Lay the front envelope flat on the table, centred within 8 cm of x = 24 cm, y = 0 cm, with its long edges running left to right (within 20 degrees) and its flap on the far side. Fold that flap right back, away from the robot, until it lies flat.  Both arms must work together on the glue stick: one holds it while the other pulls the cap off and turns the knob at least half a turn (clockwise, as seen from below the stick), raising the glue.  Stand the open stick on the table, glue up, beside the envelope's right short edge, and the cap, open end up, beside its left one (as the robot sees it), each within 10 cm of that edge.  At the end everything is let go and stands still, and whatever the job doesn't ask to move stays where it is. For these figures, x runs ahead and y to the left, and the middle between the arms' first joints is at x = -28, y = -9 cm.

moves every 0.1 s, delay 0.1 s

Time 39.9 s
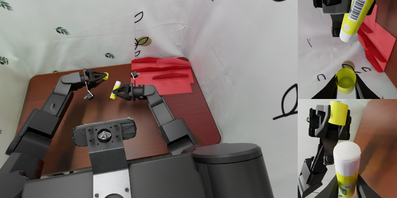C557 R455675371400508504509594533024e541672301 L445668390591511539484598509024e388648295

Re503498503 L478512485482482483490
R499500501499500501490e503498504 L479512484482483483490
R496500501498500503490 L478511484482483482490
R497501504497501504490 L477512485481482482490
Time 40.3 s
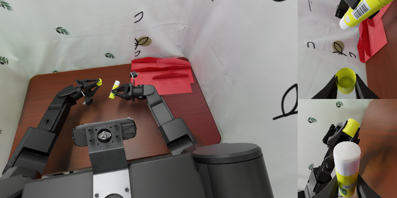C557 R454674372400506504507594532024e541672302 L436674386578502562514597479024e387656281

R494500504496501505490 L478512485481482483490
R492498504496501505490 L478511485482483483490
R489495504496502506490 L478510486482483482490
R487494503496502507490 L479511487481482482490
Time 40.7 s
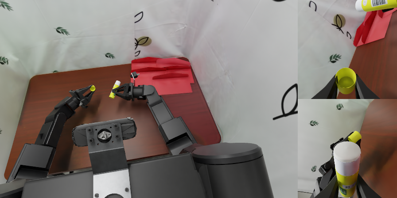C557 R454676373400503505504596528024e540671303 L426681382558505581549578460024e388663268

R488495503496501507490 L482510487482482482490
R489496503496501506490e494498505 L485510487482483481490
R490496503496501505490e496497505 L484511487482482481490
R491499500497500503490 L481511488482481482490
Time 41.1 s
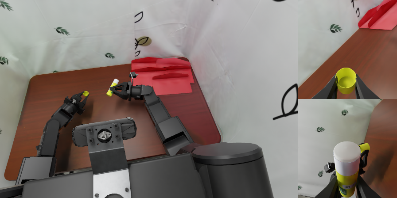C557 R451674375400495507497597523024e537671304 L416687378537519591579546459024e394669258

R494499500498500503490 L483511488482482482490
R493498499498500503490 L482511488482483482490
R493497499 L484513490486485485490
R493496498 L487516492489488489490
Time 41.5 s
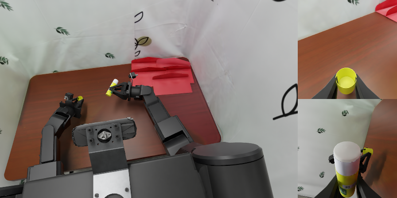C557 R450675375400494508496598521024e537670305 L408694373520537591596512474024e404674253

R494496498e502498504 L494524494493493493490
R494496498e503497505 L496529496496496497490
R496501497 L498534495495498499490
R502501501 L500529496
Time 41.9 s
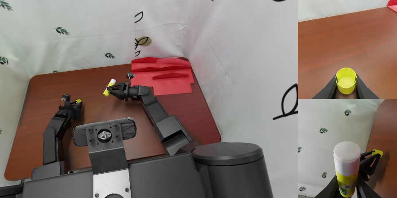C557 R448673375401491507493598520024e536670305 L406699372515542590598501483024e408676253

R503501502 L502520497
R502501502 L502515498
R502501501 L503511498
R502501501 L503511497497501501490
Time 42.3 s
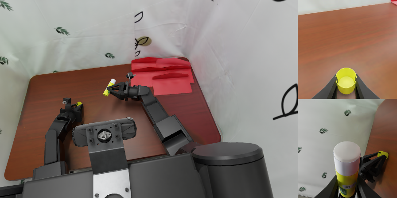C557 R448673375401491508493598520024e536670305 L405705372514541590599500484024e408676253

L503507497497501501540
L503501497497501501540
L503500498499501501540
Re505498503 L503499499501501501525
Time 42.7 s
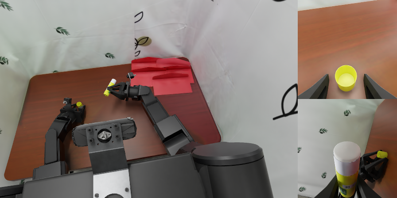C557 R448673375401492508493598520024e537670306 L405706371514544589599500484057e408676253

Re504498503 L503500499500501500510
R501502499 L503501498
L502500498
L502500498
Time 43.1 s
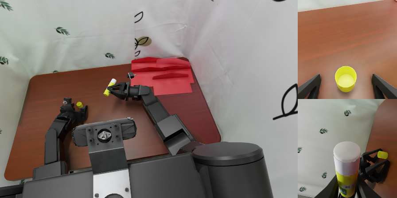C557 R448673375401491508493598520024e538669306 L405706372514544589599500484073e408676253

L502500499
hold
hold
hold
L499494497
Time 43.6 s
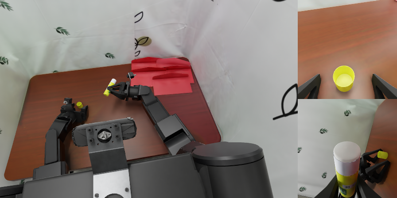C557 R448673375401491508493598520024e538669306 L405706371514544589599500484073e408676253

L498488495
L499474490501500498500
L500463487501500495500
L506464490502498485478
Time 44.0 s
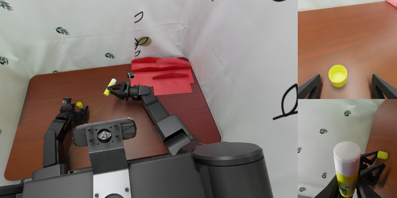C557 R448673375401491508493598520024e538669306 L407703369517545588598497482073e409676251

L515472495502497475478
L524483497501498470489
L526488496500498468500
L523490495499497468500
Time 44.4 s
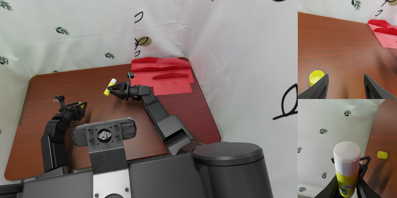C557 R448673375401491508493598520024e538669306 L415690365532535588590460483050e417678248

L523488496499497467500
L525488496499498467500
L524487496499498468500
L524488496499498468500e524501494
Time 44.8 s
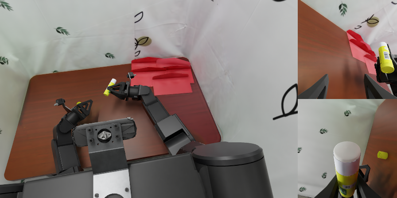C557 R448673375401491508493598520024e538669306 L426684364544517588560421485050e430680248

L524487496499497467500e521501492
L528490494499500469500
L531486496500499468500
L526489498499499473500e520499493
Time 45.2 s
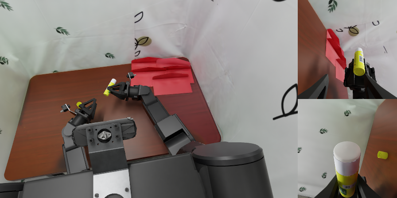C557 R448673375401491508493598520024e538669306 L436679362545496589516402487051e439681245

L517490497500498478500e506499491
L510498496499501490500
L506498498499500493500
L503497501500500497500e492501498
